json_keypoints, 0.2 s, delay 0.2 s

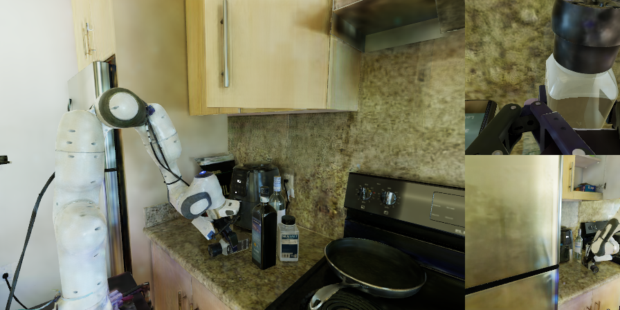R 509 -27 35, 34 -2 -94, 14 99 3, 55. Camera -38 -734 546, 61 78 -14, 78 -62 -1
{"arm": {"points": [468.4, -24.5, 147.4, 503.8, -63.8, 33.4, 514.1, 10.3, 35.6]}}

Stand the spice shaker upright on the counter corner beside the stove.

{"arm": {"points": [466.8, -25.1, 150.5, 505.3, -44.9, 37.2, 510.1, -10.1, 38.2]}}
